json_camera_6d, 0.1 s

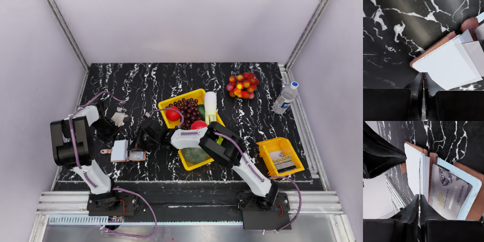R -230 121 1006, -81 12 58, 58 37 73, 1. L -324 112 1036, 20 48 85, 82 39 -42, 0. Camera 963, -1 -50 -86
{"right": {"position": [-0.230, 0.121, 1.006], "rotation": [0.126, -0.923, 0.364, 0.580, 0.366, 0.728], "gripper": 0.001}, "left": {"position": [-0.324, 0.112, 1.036], "rotation": [0.537, -0.782, 0.317, 0.819, 0.393, -0.419], "gripper": 0.000}}

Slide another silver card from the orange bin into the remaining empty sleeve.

{"right": {"position": [-0.232, 0.120, 1.004], "rotation": [0.133, -0.923, 0.362, 0.584, 0.368, 0.723], "gripper": 0.000}, "left": {"position": [-0.324, 0.112, 1.036], "rotation": [0.536, -0.782, 0.317, 0.819, 0.392, -0.418], "gripper": 0.000}}
